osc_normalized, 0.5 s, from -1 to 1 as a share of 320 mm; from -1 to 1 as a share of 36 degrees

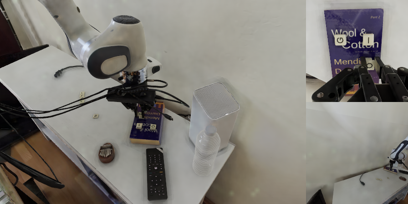R 503 -237 59, 0 -1 -100, -54 84 0, 17. Camera 181 -616 595, 52 50 -70, 66 -75 -5

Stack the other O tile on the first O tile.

[0.001, -0.001, 0.000, 0.000, 0.000, 0.000, 1.00]
